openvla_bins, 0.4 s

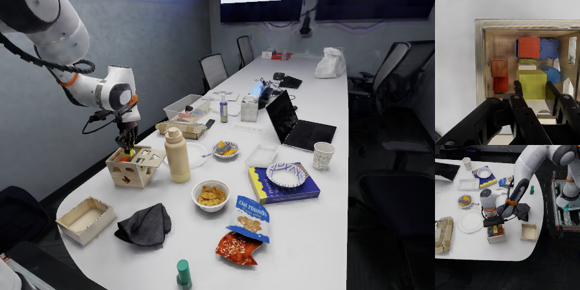R -378 18 912, -13 84 53, 19 -51 84, 29. Camera 649, -4 -85 -53

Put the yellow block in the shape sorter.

129 142 136 129 127 128 0
